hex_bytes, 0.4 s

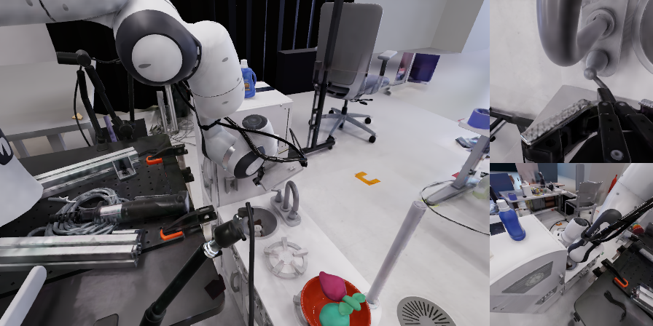R 104 607 768, 23 91 35, -85 37 -38, 0. Camera 701, 0 55 83, 100 0 0

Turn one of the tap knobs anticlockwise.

8037F78148287F9808FFD
